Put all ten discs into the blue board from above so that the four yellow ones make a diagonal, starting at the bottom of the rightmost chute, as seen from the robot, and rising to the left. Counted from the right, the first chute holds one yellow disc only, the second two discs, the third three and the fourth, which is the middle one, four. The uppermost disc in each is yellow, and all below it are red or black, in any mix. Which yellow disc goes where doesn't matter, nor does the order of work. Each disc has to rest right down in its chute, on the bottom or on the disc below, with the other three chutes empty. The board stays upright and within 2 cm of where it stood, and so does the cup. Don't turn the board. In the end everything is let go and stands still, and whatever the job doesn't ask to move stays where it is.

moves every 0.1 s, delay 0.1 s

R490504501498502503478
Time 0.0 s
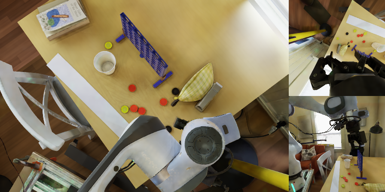C583 R536725246516598508412511545087e434642164

R480508501496505505478
R471518502493509509481
R465527504491512512490
R470526505492511511500
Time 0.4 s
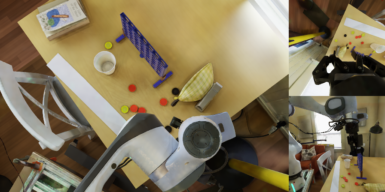C583 R531728245512599503413509549066e434642165

R472532505492512512500
R474535504492512512500
R474536504492512512500
R474539505492513512500
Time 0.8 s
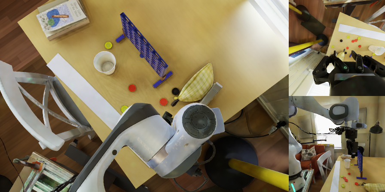C583 R523738246501600494418504557066e437642170

R474540505491513513500
R475540504491513513500
R477541504491513513500
R479541505491513513500
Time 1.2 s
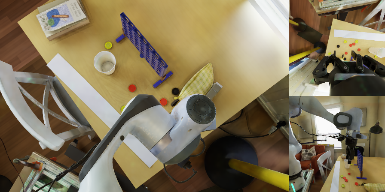C583 R515750246488598486425500566066e442643177

R480539506491513512500
R481540507491513512500
R482540508491513513500
R483539508491513513500
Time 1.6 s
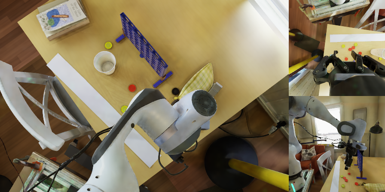C583 R509763246475595481433497574066e448646185

R485540508490513513500
R486542508490513513500
R488541507490513513500
R489542507490513513500
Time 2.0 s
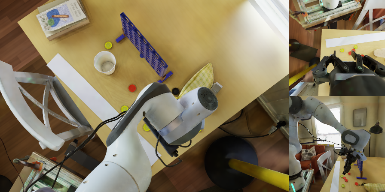C583 R503776246462589476442497581066e455650195

R490543507490514513500
R491541507491513513500
R492541507491513513500
R493539507491512512500
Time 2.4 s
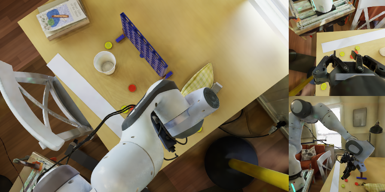C583 R499790246449582474451498587066e463658204

R494535508492511511500
R497523509494508508500
R498518509496507506500
R499513509497506505500
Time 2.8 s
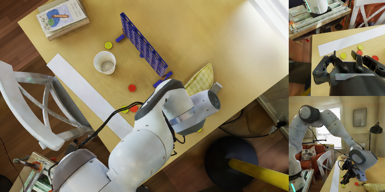C583 R497801246440575473458500591066e469666212

R498511508497506505500
R498510507497506505500
R498508507498505504500
R499507507498504503500
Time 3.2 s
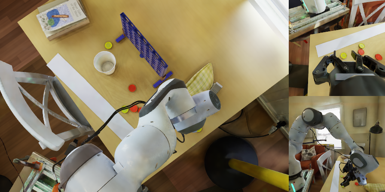C583 R497805247437573473461501592066e472670214

R499506507499504503500
R499506507499503502500
R499507507499503502500
R500504507499503502500
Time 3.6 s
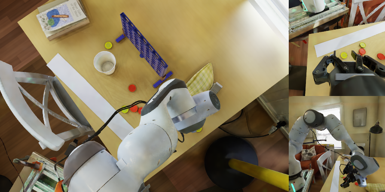C583 R496808247436572473462501592066e473672215

R500502507500503502500
R501500507500503501500
R501499507500503501500
R501498507500503501500
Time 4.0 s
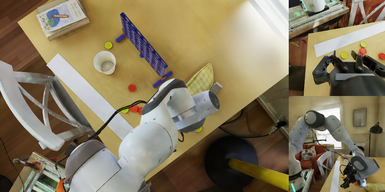C583 R496809247436571472462502592066e474674216

R500498506500503501500
R500498505500503501500
R500499503
hold
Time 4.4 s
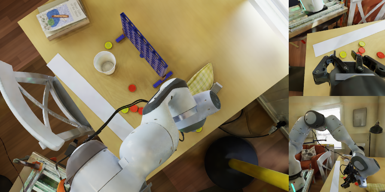C583 R497809248435572474464501593066e474674216

hold
hold
hold
hold
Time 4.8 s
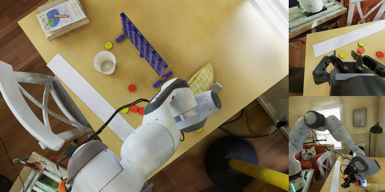C583 R497809249434571474465501594066e475674216

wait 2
R499504500
R498508500
R498509500
R499511500
R500512501
R501513501
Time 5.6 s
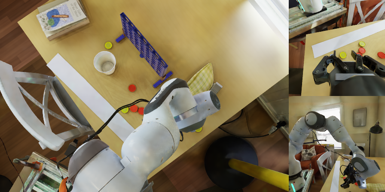C583 R496811248433570474465501594066e475675216

R502512502
R503513502
R504514502
R504513502
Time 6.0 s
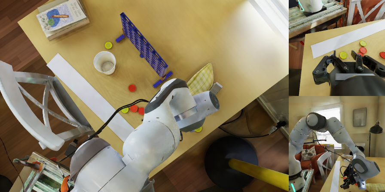C583 R495813248433569473465502594066e476677217

R504511502
R504509503502499498500
R504507503502499498500
R504506503502499498500
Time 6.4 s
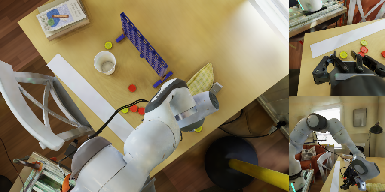C583 R495814248433569473465502594066e476678218

R503505502
R502503500
R501502499
hold
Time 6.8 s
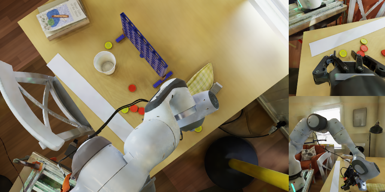C583 R496816249434570474465502594066e477678218

hold
hold
hold
hold
